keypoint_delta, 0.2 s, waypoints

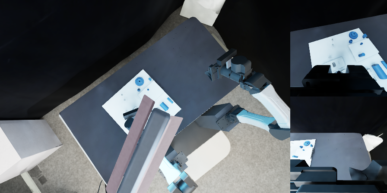R 371 843 266, -44 67 59, 80 0 60, 74. L -56 986 -3, -22 75 62, 93 -2 36, 10. Camera 1075, 0 99 13, 100 0 0

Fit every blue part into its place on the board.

R500500500 L490504498486467527504466536
